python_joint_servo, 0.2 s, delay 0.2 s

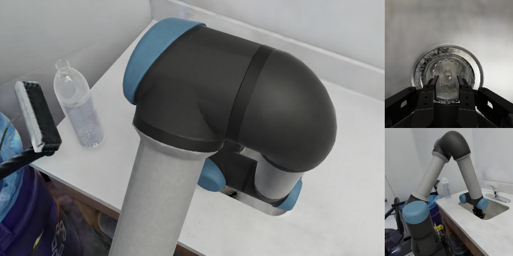R joints -182 -49 123 -164 -90 -1, 486 120 -132, -1 0 -100, 0 -100 0, 28. Camera 7 14 818, 52 23 -82, 41 -91 1
arm.servo_j([-3.169, -0.855, 2.150, -2.859, -1.574, -0.025])
arm.gripper.move(0.028)

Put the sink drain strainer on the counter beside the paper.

arm.servo_j([-3.170, -0.805, 2.149, -2.919, -1.571, -0.029])
arm.gripper.move(0.025)
